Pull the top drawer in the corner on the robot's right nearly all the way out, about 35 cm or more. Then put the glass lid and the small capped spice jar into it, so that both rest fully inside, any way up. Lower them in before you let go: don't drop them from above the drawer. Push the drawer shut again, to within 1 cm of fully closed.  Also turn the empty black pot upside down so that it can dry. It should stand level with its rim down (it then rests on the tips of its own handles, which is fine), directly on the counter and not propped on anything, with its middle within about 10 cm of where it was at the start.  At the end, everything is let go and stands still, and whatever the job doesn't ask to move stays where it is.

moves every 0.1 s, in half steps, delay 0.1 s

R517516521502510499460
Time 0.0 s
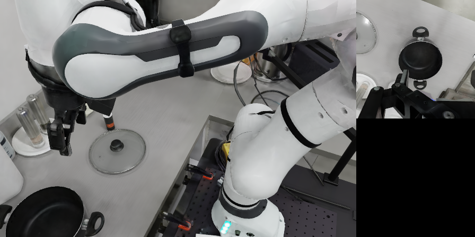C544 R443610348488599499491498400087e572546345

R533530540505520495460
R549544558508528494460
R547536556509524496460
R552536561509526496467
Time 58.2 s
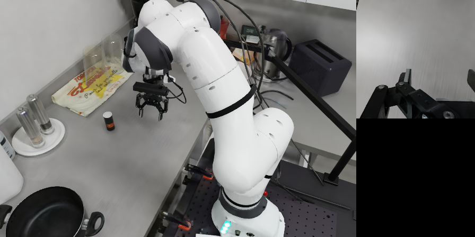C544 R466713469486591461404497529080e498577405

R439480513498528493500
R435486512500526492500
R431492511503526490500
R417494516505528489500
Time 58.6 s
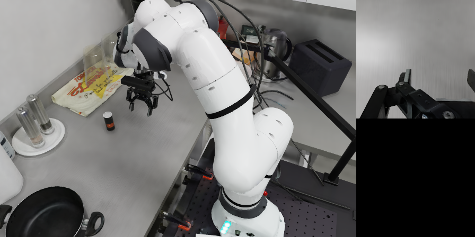C544 R453709472482592465409498542080e496578403

R433498511504522491500
R429500512505522489500
R428500516505524489500
R423498519507528489500
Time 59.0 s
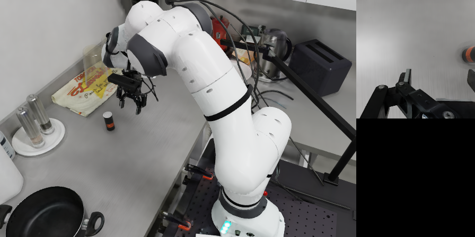C544 R443708474482594470413499550080e493579402

R436498516504524491500
R443500514504520491500
R453502514504518491500
R461502515504518491500
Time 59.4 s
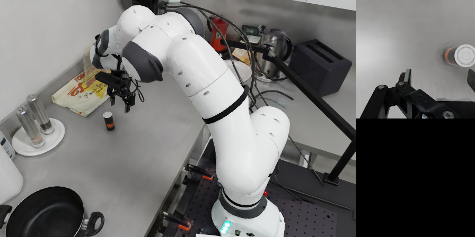C544 R432707476481595476419498558080e490582400

R466502512503516490500
R473502509502514492500
R479502509502512492500
R484502506500510492500
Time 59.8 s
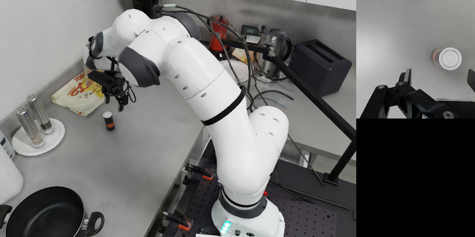C544 R426707478481596479422498563080e488585400

R486502505500510492500
R486502505500510494500
R487502503500510492500
R493502502500508494500
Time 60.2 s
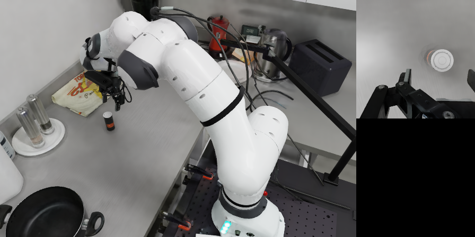C544 R423707479481596481424498565080e487586400

R498504499500506494500
R502504499500504494500
R504504499498504493500
R506504500498504493500
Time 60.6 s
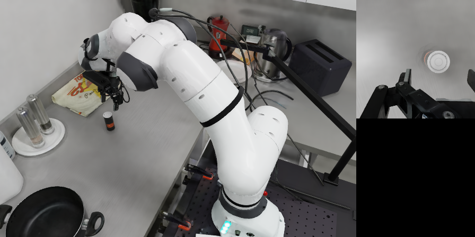C544 R423707479481596481424498565080e486587399

R507504498498504493500
R507502496497504495500
R506500493
R506498493
